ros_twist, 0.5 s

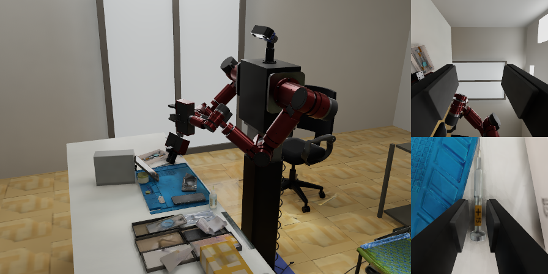R 466 -207 17, 42 12 -90, 28 -96 1, 20. L 503 -4 356, 34 -94 1, 0 1 100, 52. Camera 953 1673 862, -33 -88 -34, -94 35 0

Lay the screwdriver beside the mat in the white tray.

right_twist: {linear: {x: 0.000, y: 0.000, z: 0.017}, angular: {x: 0.00, y: 0.00, z: 0.00}}
right_gripper: {position: 0.000}
left_twist: {linear: {x: 0.000, y: 0.000, z: 0.000}, angular: {x: 0.00, y: 0.00, z: 0.00}}
left_gripper: {position: 0.052}
